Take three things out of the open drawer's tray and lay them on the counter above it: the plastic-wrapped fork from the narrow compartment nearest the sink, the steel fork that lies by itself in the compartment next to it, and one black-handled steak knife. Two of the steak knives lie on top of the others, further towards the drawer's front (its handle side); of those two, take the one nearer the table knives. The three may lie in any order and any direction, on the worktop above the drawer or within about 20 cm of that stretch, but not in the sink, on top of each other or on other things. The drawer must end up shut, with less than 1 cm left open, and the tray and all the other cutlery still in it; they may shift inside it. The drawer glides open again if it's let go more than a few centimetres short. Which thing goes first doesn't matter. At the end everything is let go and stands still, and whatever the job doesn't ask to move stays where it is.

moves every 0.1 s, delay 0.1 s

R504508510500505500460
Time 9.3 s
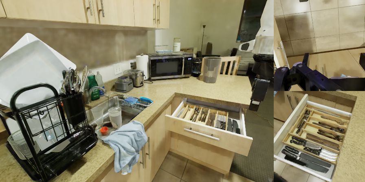C522 R597561351497600500435498424088e705466301

R508516521500509500460
R511525532500514500460
R514529539500516500460
R515531541500517499461
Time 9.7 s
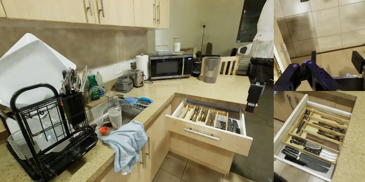C522 R599565356496600500429498430060e702465301

R511522531500513499471
R510522531501513499481
R510523533501514499491
R513526538502516499500
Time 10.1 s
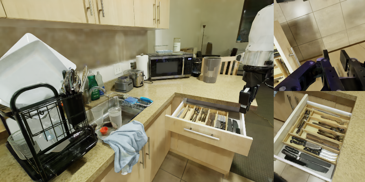C522 R602573365497600499420497440026e696463302

R511521530501513499500
R512522531501513499500
R512524533501514499500
R514527538501516498500
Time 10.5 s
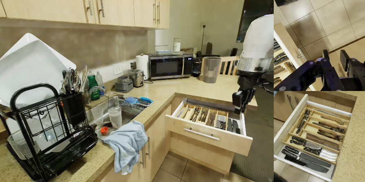C522 R605579373496600499413497451026e689460306

R512522530501512498500
R512523532501513498500
R511524534501514499500
R512526539501516499500
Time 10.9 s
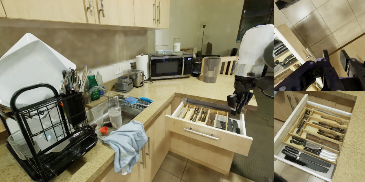C522 R608586382497600500407497463026e682458311

R510520531500512498500
R509522533500513498500
R509523536500514498500
R511526541501516499500
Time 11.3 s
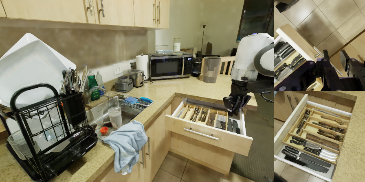C522 R612593390497600500403497476026e675457319

R509521533500512499500
R509523534500512498500
R509524536500514498500
R511527540501516498500
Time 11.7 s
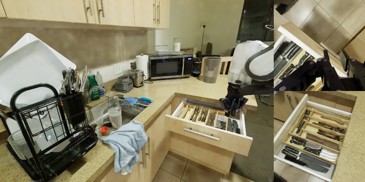C522 R615600399498600500401498489026e669457329

R508521532500512499500
R509524534500512499500
R510525536500514499500
R511528541500516499500
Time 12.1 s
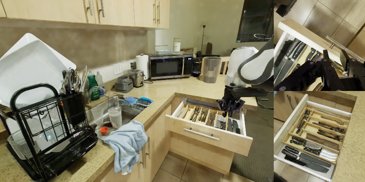C522 R618606407498600500400498502026e664458339

R509522533500512498500
R510524534500512498500
R510525536501513499500
R512528540501516499500
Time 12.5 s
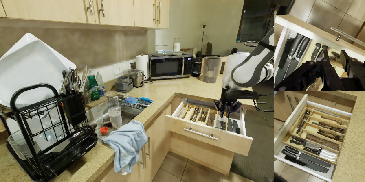C522 R621613416499600500401499515026e659462349

R510522532501512499500
R510524533500513499500
R509525535500514499500
R510527540500516499500
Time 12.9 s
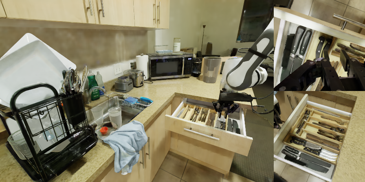C522 R625620425500600500404500527026e656466359

R508522532500513500500
R508523532500513500500
R507522530500513500500
R506520530500513500500
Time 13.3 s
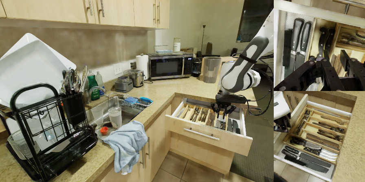C522 R628627433501600500408501539026e653471367

R505518528501512501500
R505516524501510501500
R503511518501507501500
R503509515500507500500
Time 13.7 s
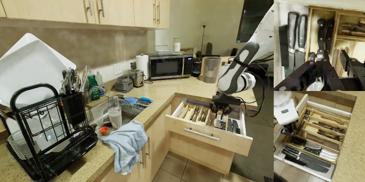C522 R630632440500600500412501547026e652476373

R502506513500506500500
R502506513500506500500
R502506512500506501500
R502506511500506501500
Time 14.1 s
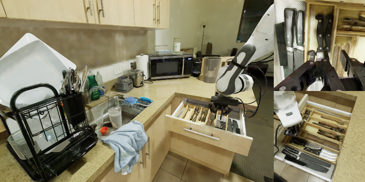C522 R630634443501600500414501550026e651478376

R503506511500506501500
R502504510500505500500
R501503508500504500500
R500501506500503500500
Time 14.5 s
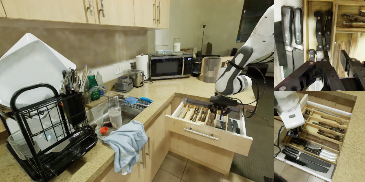C522 R631636445501600500415501553026e651480377

R500500504
R500499503
R500499503
R500499502
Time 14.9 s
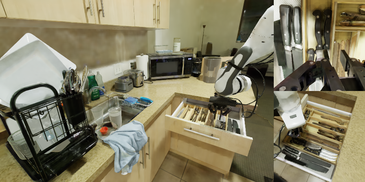C522 R631636445501600500416501554026e650480378

hold
hold
hold
hold
